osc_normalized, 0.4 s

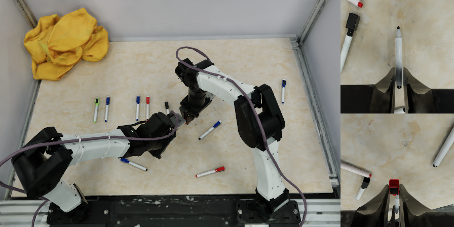R 318 -59 61, 0 2 -100, -70 -72 -2, 12. L 218 33 45, 41 -39 -83, -72 -70 -2, 8. Camera -162 -22 975, 48 3 -87, 0 -100 -3

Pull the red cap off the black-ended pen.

[0.142, 0.061, -0.128, 0.075, 0.080, 0.023, 1.00, -0.068, -0.134, -0.035, -0.170, -0.130, 0.055, 1.00]
